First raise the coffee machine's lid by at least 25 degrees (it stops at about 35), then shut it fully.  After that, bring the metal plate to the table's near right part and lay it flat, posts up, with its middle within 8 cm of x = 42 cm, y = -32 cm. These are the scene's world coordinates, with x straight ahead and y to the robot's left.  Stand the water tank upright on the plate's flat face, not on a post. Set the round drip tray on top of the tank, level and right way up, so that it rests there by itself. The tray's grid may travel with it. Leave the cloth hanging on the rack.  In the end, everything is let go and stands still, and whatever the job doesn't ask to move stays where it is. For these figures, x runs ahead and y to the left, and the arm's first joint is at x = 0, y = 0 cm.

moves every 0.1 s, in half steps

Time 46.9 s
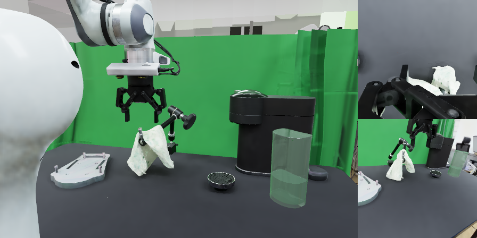C511 R469544423501600501401501517083e451425318

R423542505497514501500
R417546509497516501500
R431540505496512501500
R430542509496512501500
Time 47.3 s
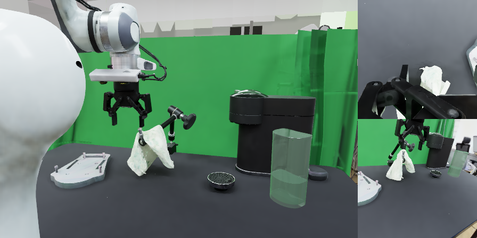C511 R458548426500600501403500524083e450426321

R429542517496514501500
R423546524497516501500
R436542517497512501500
R435548519496512501500
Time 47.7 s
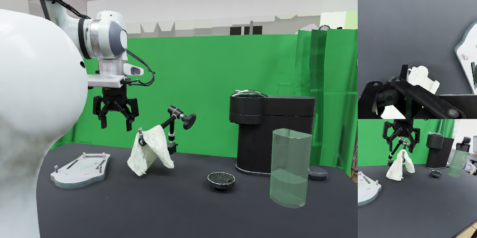C511 R448552430500600502405500530083e449428326

R436552524496514501500
R430556530496514501500
R440550523496512501500
R443556528496512501500
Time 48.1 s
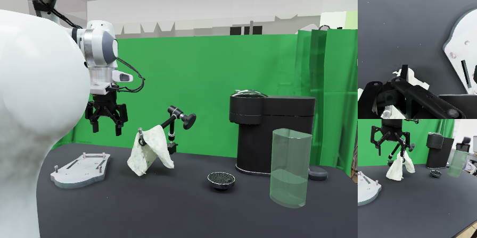C511 R438558436500600501407500537083e448431334

R447562534496514501500
R446568537496514501500
R455562530496512501500
R466562527496512501500
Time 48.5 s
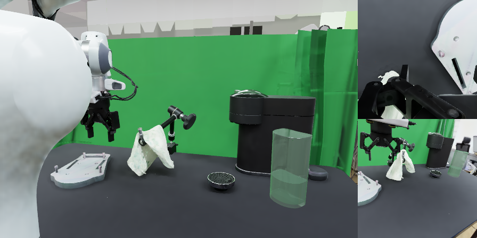C511 R431565442500600501410499543083e448436342

R478558524496510499500
R487552521496508499500
R490548518496508499500
R492542512496506499500
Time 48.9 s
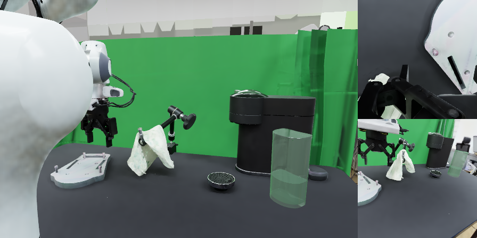C511 R428570447500600501412499548083e447440348

R493536508
R494532505496504499500
R493530502
R494528500
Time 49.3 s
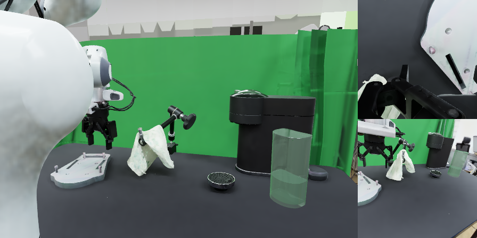C511 R428573449499600501413499550083e447443351

R494528500499504497500
R497526497
R498522493
R499516489
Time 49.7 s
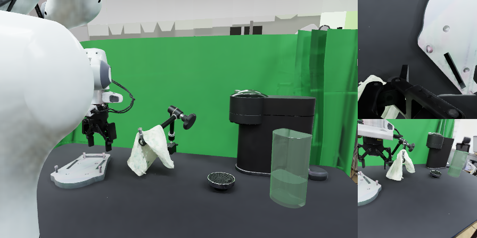C511 R427575451500600501414499551083e447444353

R500514487
R500512485
R500510487
R500508487
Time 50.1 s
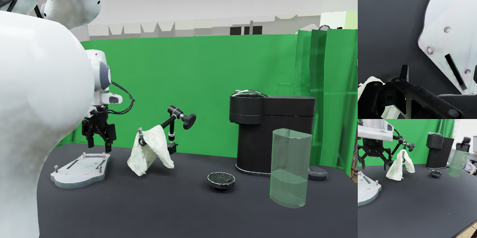C511 R427576450500600501414500551083e446445353

R501504490
R502502492
R502500492
R502498492
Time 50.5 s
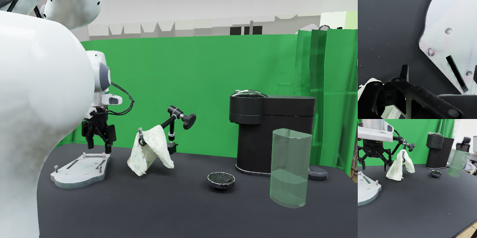C511 R427577450501600500414500551083e446445353

R500498494
R501496496
R501496498
R501496498
R501496498
R501496498
R501496498
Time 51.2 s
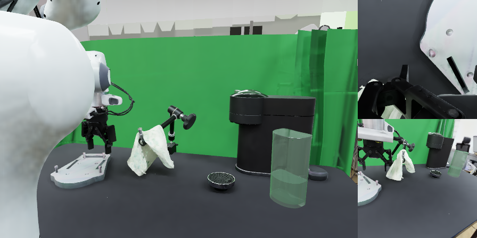C511 R427577449501600500414501551083e446445353

R501496498
hold
hold
hold
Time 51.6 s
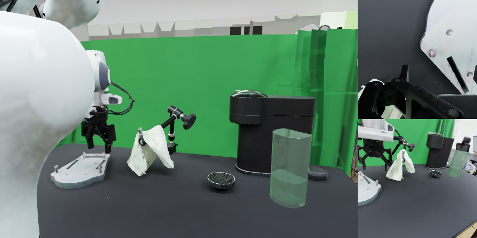C511 R427577449501600500414501551083e446444353

hold
hold
R499510497499500502460
R498520493499500502460
R497530495501500503460
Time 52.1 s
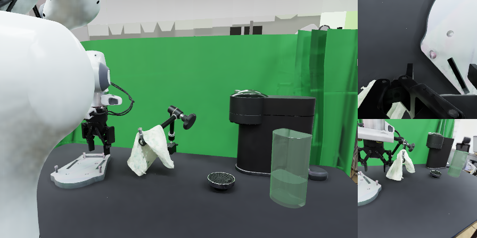C511 R427577448501600500414500551067e446445353

R497536501501500503466
R498544506502500501475
R499550510502500501483
R498552512502500501492
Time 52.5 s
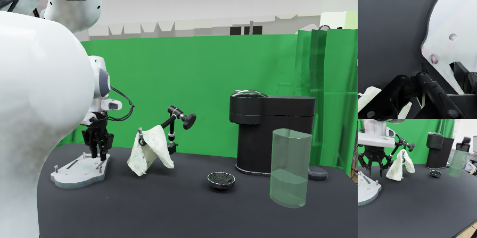C511 R427582448500600501414499551037e446446354

R499552510
R499548510
R499542510
R499532510
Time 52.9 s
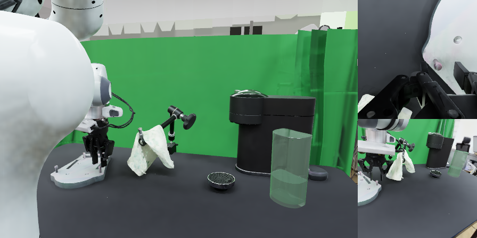C511 R427587447499600502414498551037e446448356

R497530510
R498528508498500499500
R498526508
R498526506497500497500
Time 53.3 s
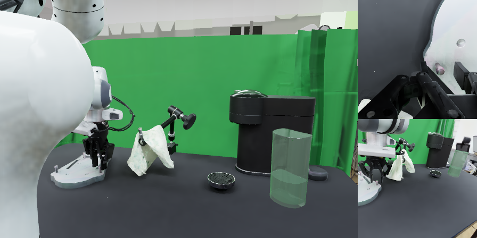C511 R427589447499600501414499551037e446449357

R498528506
R499524508
R499520510
R498516512
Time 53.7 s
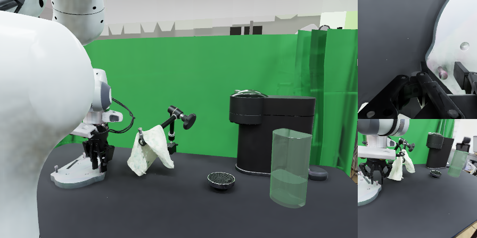C511 R427591446500600500414500551037e446450358

R498514514
R498512514
R496512513
R496510513
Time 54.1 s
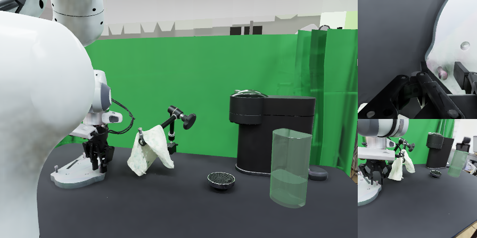C511 R427592446500600500414500551037e446451359

R499506510
R500502506
hold
hold
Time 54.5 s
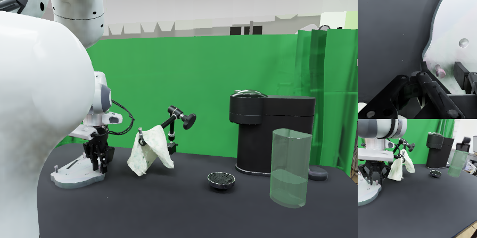C511 R427593448500600500414500551037e445452360

R501496496
R501498496
R499498496
R499498496
R499498496
R499498496
R499498496
R499498496
R499498496
R501498496
R501498496
R501498496
R501496496
R501496498
R501496498497500501462
R501496498499500502462
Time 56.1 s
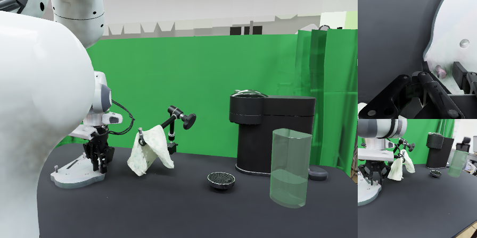C511 R427593447501600500414501551030e445452360

R500496500499500502465
R500498500499500502474
R498500499499500502483
R498500499499500502487
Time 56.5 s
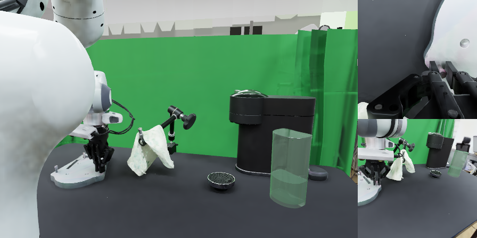C511 R427593447501600499414501551013e446452360

R498500499499500502486
R498500499499500502486
hold
hold
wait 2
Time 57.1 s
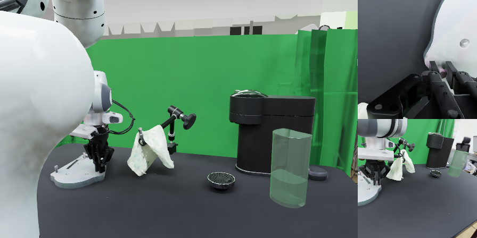C511 R427593447500600499414501551013e446452360

R500484500499500497490
R502470501497500495490
R503460490496504492490
R505450483496508492490
R508448456497520491490
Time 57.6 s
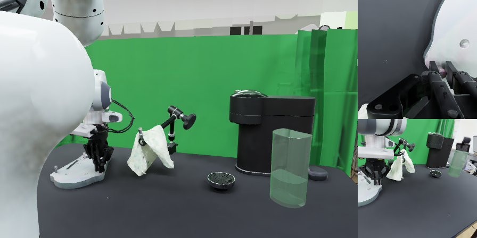C511 R427591445501600496415503552013e446451359

R511448432499528491490
R512452437501526492490
R516458423502528492490
R519462414504532493490
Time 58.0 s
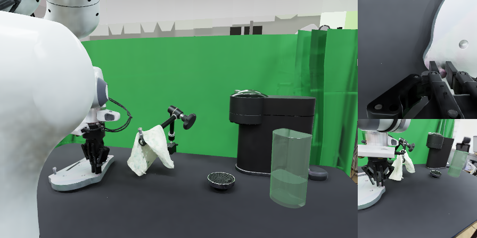C511 R427589436502600493422506562013e445446354

R519466405506536495490
R515468425508528496490
R516468423508526496490
R515470419508528494490
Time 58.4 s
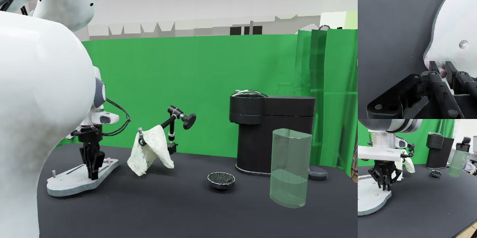C511 R429589424502600491431508572013e445441348

R514470410510530495490
R512470424510526495490
R515470419509524497490
R518470416509524497490
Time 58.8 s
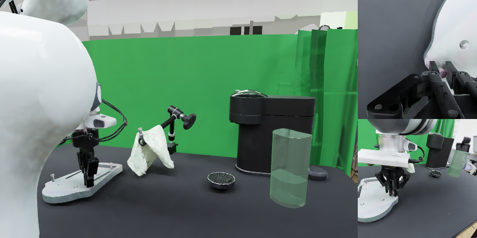C511 R430589412502600491440509579013e444436342

R520470410509524497490
R517470426509520497490
R527468427509514499490
R536468427509510499490
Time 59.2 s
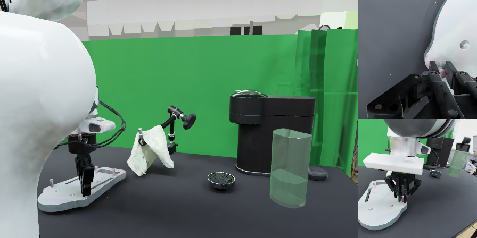C511 R433589400502599490446509584013e444432336

R547470425511506499490
R542470440511504499490
R554470444511498499490
R564470449511492499490
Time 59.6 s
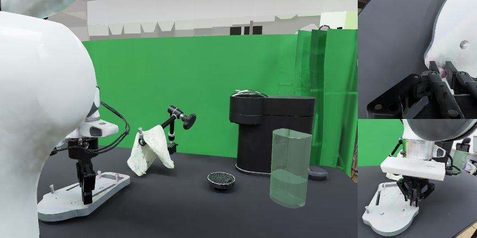C511 R438589389503599490447510584013e445429330

R577472449511488499490
R567472460511490499490
R574474465511486499490
R579474468511482499490
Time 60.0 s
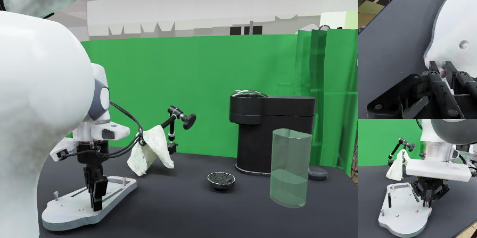C511 R448588381502599490443510581013e448427325

R590476468513478500490
R577476476511482499490
R581476477511482499490
R584476480511480497490
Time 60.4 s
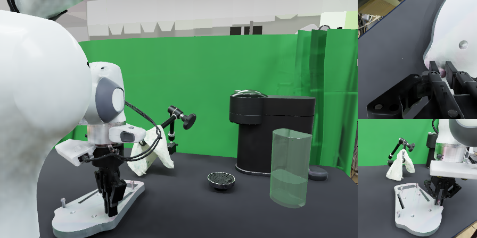C511 R459588375502599490436509576013e451426322

R594478482511476497490
R580478487511480497490
R583478489511480499490
R587478492511478499490
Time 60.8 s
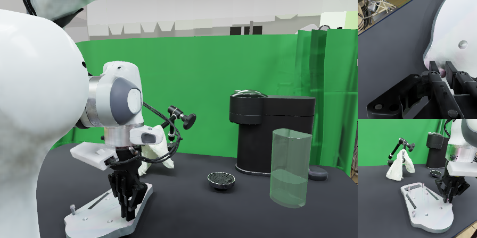C511 R470588371503600491429508570013e454426319

R597480491511476497490
R583480495511480497490
R587480496511480497490
R590480499511478497490
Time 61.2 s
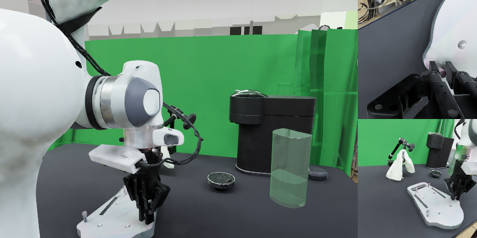C511 R480587368502600491423507564013e457426318

R601482500511476497490
R589482505511482497490
R596484509509482497490
R601484513510482495490
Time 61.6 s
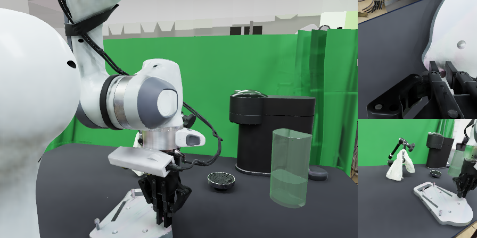C511 R492587365502600493416506555013e460426317

R613486515510480495490
R600488515508484494490
R606490515508486494490
R611490514508484494490
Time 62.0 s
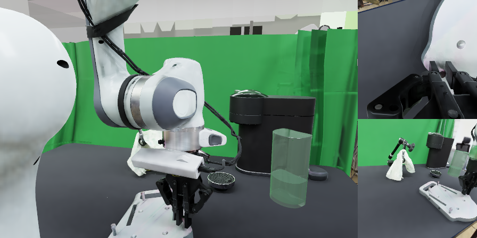C511 R503586363502600494412505548013e463427318

R622490513508482496490
R608490515506486495490
R613488515504486495490
R613488515504486495490
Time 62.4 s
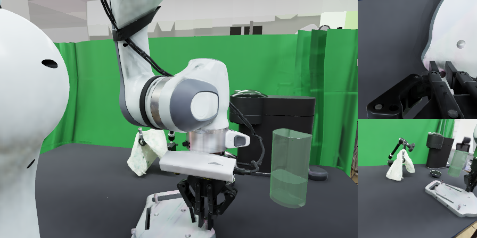C511 R515587362502600496409504541013e467428321

R621488515504484495490
R606488515504488495490
R611488514504488495490
R615488515504486495490
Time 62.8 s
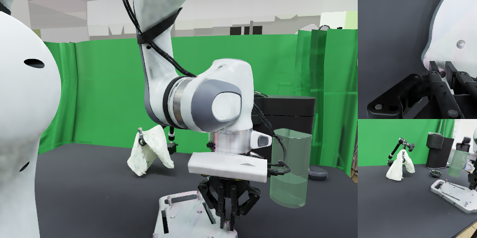C511 R527587362502600496406503535013e472430323

R623486516504486495490
R610486516504488495490
R615486515504490495490
R619486517504488495490
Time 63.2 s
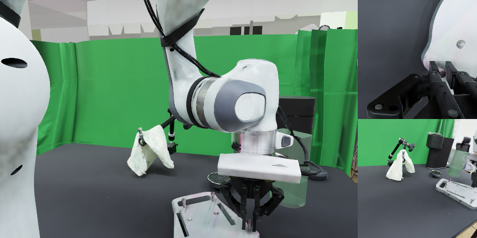C511 R538587361502600496405503530013e477433324

R627486515504488495490
R613484515504490493490
R619484515504490493490
R621484515504490493490
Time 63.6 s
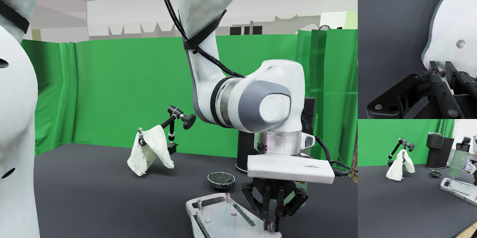C511 R550587361502600497403502525013e482436326

R629484518504488495490
R615484515502490494490
R619484517502490492490
R616484518502490492490
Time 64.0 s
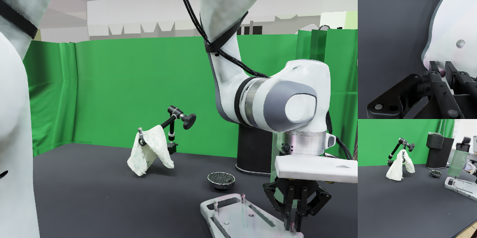C511 R562587361502600498402502520013e488440327

R612484517502490492490
R596484516502494494490
R586492515504496495490
R575498515503496497490
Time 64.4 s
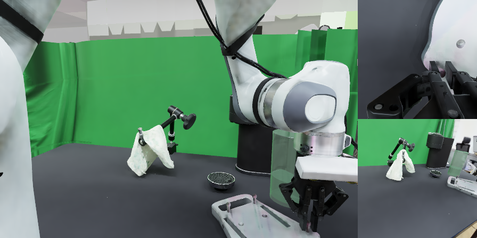C511 R570588362501600498401501517013e492443328

R567500515503496497490
R559504512
R553504513503498497490
R547502511
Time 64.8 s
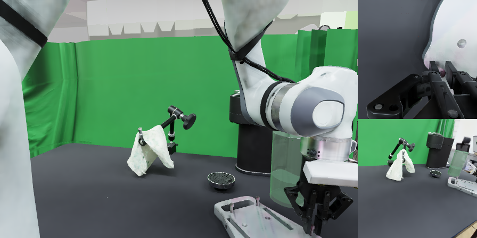C511 R572590363498600498401499516013e495446328

R545500510
R543500509502498494490
R541504509502498494490
R540510506
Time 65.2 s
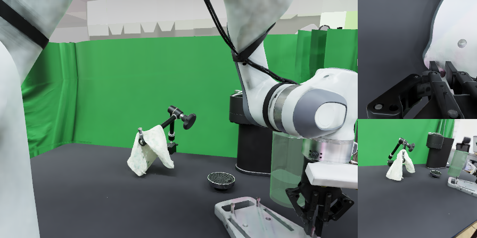C511 R573591363498600499401498516013e496447328

R540510506
R540510506
R538510506
R538510506
R538510506
R538510506
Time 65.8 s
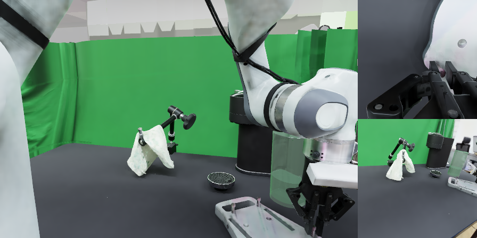C511 R574591363498600499401498515013e497447328

R536510505
R529510503
R521510500
R515510499
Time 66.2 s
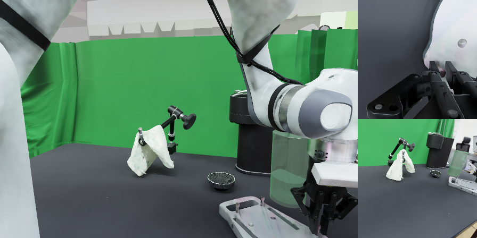C511 R577591364499600499401499515013e498448329

R509510497
R508510496
R507510498
R507496498501500498540
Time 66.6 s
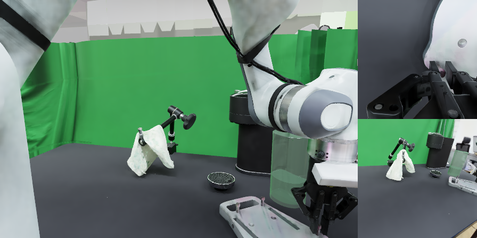C511 R577591364499600499401499515013e498448329

R507480498501500498540
R507438498501498498540
R499400497500496500540
R487362507499488502540
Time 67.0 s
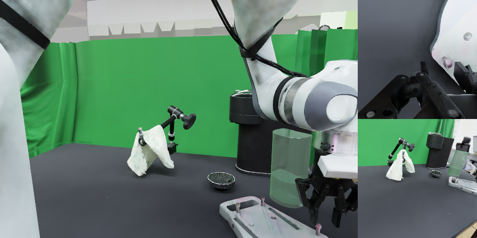C511 R581585366501600501401501515042e497446327

R479338514497480501540
R472334529496474501537
R465342544495472503529
R462360566495472503521
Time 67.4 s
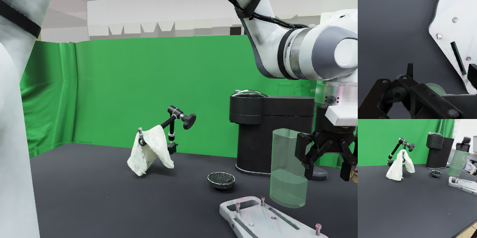C511 R581561372501600503400501504075e489439323

R464374581493472502512
R466392594493472502500
R470406602491472501500
R474428597491474501500
